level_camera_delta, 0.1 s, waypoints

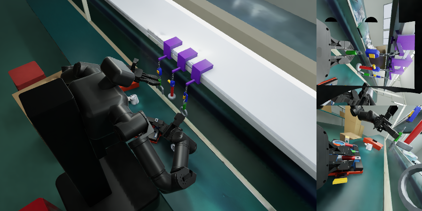R -25 1236 906, -48 54 70, 65 75 -13, 18. L -4 1090 1148, 95 24 -18, -19 0 -98, 18. Camera 1292, 0 76 65, 100 1 0

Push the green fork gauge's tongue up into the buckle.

R498502503500499500482 L500499501500500501482
